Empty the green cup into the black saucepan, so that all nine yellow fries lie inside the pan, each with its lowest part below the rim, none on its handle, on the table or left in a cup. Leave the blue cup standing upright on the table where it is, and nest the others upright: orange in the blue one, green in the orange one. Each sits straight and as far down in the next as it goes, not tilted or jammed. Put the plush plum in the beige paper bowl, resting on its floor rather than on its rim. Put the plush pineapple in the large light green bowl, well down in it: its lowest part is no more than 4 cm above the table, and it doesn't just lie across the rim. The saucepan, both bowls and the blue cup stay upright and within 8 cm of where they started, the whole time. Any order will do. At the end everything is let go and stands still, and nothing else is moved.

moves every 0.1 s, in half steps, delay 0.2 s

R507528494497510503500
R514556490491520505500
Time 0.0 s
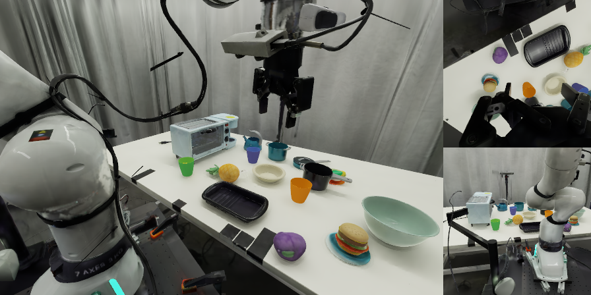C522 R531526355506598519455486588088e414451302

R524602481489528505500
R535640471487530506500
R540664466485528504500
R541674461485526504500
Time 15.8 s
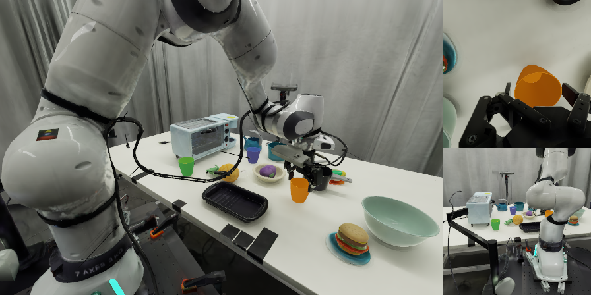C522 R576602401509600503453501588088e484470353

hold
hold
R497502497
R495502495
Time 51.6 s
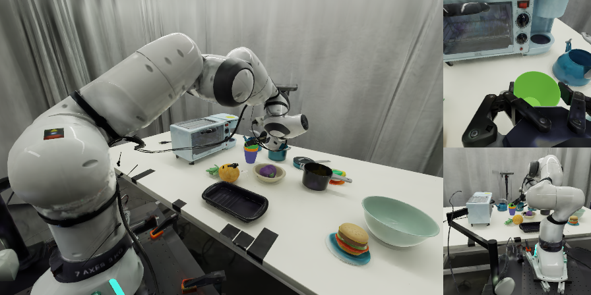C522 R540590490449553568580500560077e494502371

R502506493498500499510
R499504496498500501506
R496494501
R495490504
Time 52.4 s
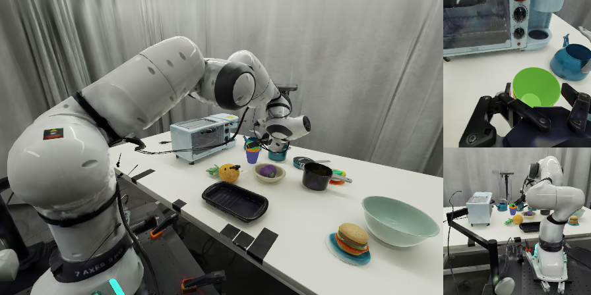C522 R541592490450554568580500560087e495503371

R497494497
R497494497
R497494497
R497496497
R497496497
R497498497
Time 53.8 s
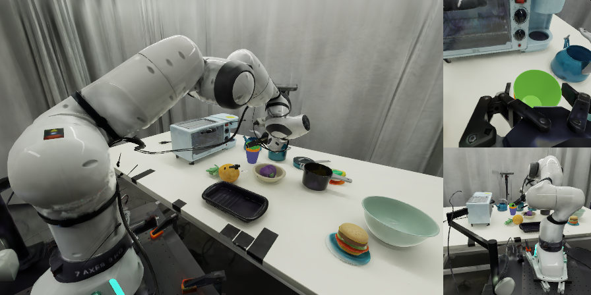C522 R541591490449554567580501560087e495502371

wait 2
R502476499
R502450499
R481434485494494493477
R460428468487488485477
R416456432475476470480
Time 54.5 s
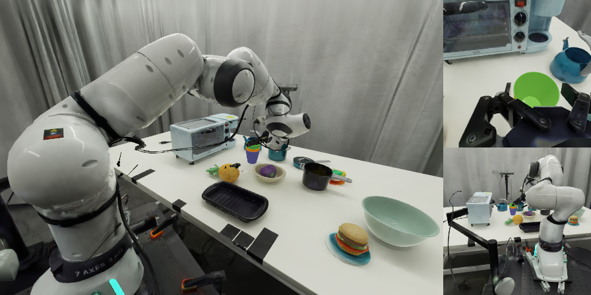C522 R541587490449553568580500560084e493498370

R379484404463468457490
R352510384457462446500
R343526374455458438500
R342536369457456435500
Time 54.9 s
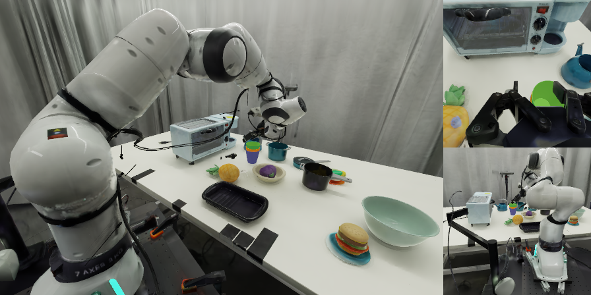C522 R528582480449569552571499571064e484484368

R347538367458454435500
R360536374463458438500
R373532384466462441500
R402522412476468451500
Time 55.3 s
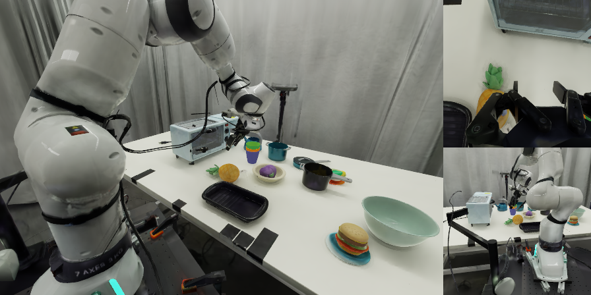C522 R505588462463590523552500585065e467467365

R427514435483474461500
R464502469492484473500
R492496494499492482500
R510492512504496486500
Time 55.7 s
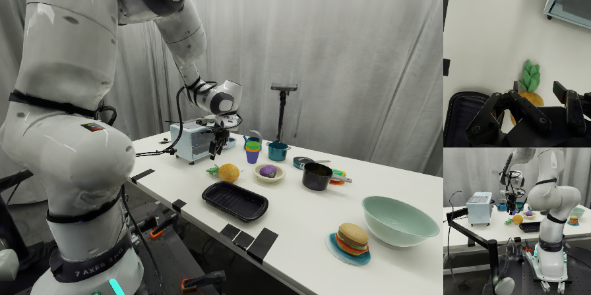C522 R489593448478597505540504592065e456459361

R515490523505496490500
R514492527505496490500
R511492530505494490500
R506492527504496493500
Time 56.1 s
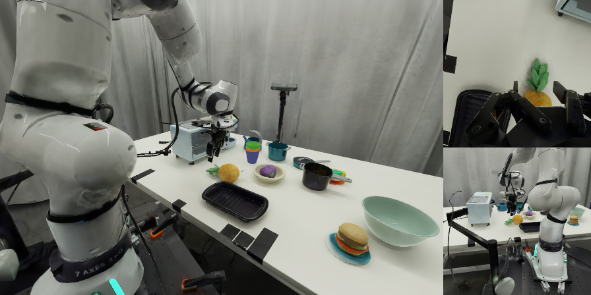C522 R490593446480598504540504592065e454458359

R502494522
R502496516
R505498509
R505502505
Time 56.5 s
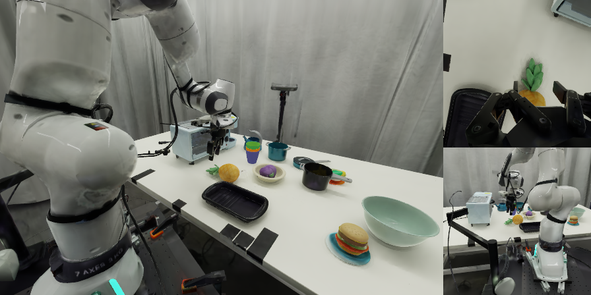C522 R490592449484598506538501593065e453458359

R504504501
R502506499
R500506500
R500506500
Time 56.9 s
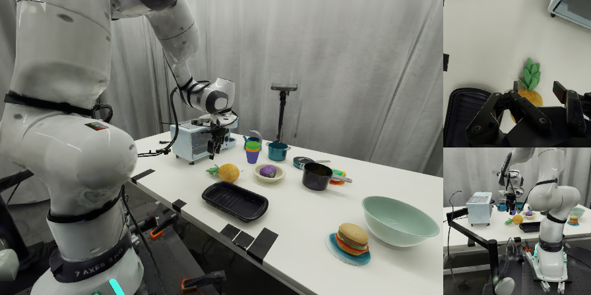C522 R490591449484599506538500592065e453458359

R500506500
R500504500
hold
hold
hold
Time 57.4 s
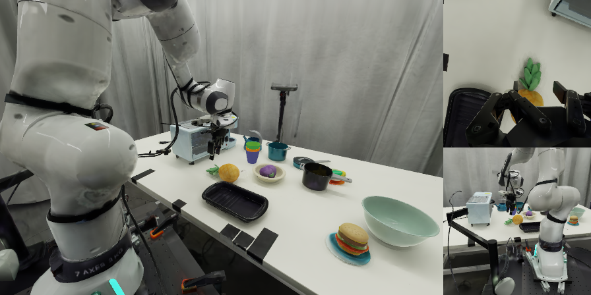C522 R490592449484599506538501592065e454458360

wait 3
R497522503501502502500
R495546510501506502500
R493568510
R494580516
R493578519
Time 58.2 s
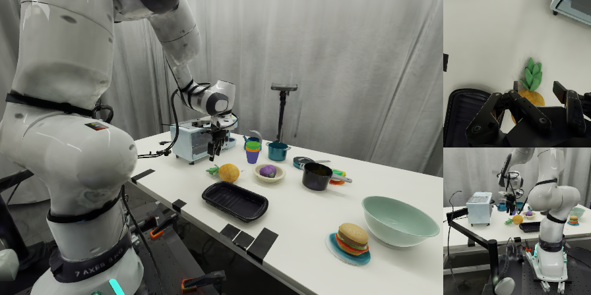C522 R490595449484599505539502592065e455460362

R491570519
R493560519506502500500
R493552519506502500500
R495542518506500500500
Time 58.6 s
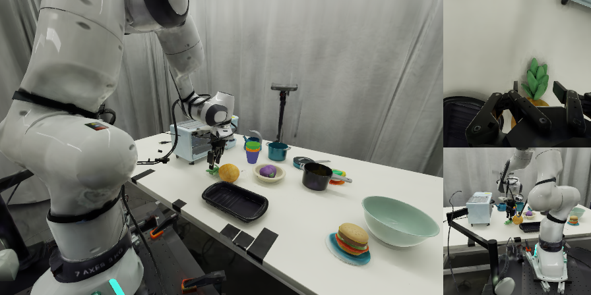C522 R490606449484599504540503591065e457464368

R496536516506500500500
R496524516506500500500
R496514514508500500500
R496506514508500500500
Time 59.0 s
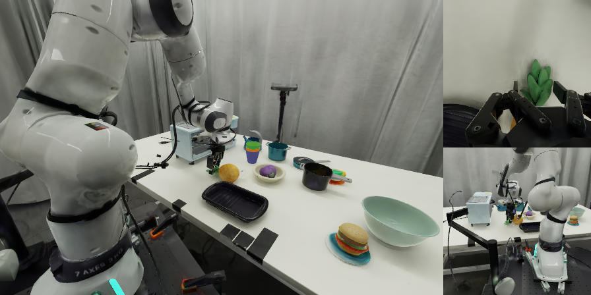C522 R489612449484599503541504591065e458467371

R495502512509500502500
R495500510507498502460
R496502509506498500460
R498502507506498500460
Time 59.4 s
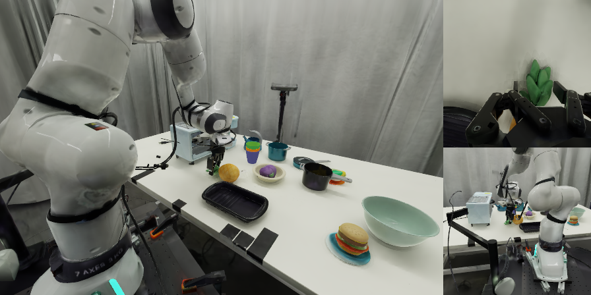C522 R489613450484599504541503591062e458468371

R499502502504498501460
R499502498502498501460
R501502496500500500463
R500502494500500500463
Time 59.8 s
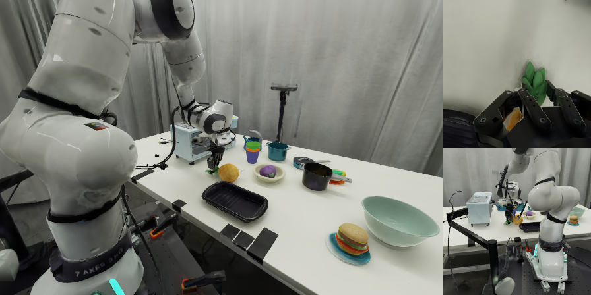C522 R489613452484598507540500591037e458468372

R498502494500500500463
R498500494
R499500496
R499500496
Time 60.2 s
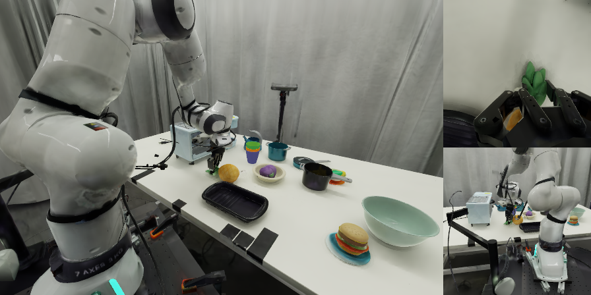C522 R489613452484598507540500592037e458468371

R499500496
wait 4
R499474498
R499450498
R512420499500504500490
R525392499502506501490
R562374482507516502490
R596366464512526505490
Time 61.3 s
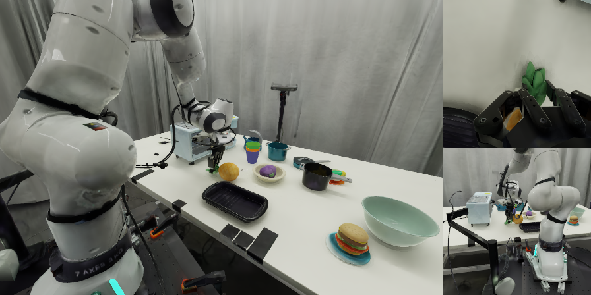C522 R490608452484598509541498591037e458465368

R623376444517536508490
R636390430521540509490
R638406423524540510490
R636418424526540509490
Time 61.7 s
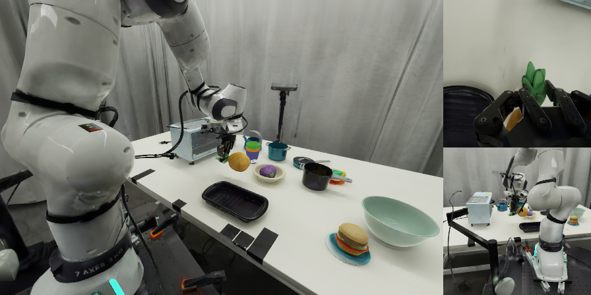C522 R508591448485597520555491583037e459459359

R633426427526540509490
R633430428526540509490
R634434430527538509490
R636436432528538511490
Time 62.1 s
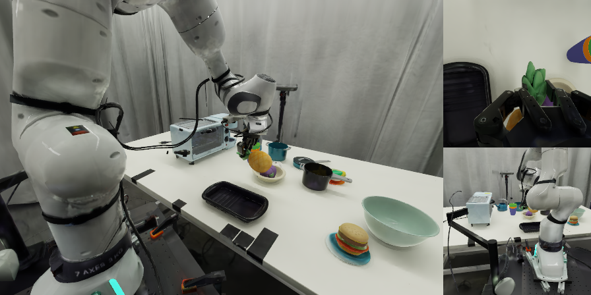C522 R531582436489593536573483567037e462456350

R642436436530540510490
R647438439532540510490
R650440442532540510490
R654446443532538510490
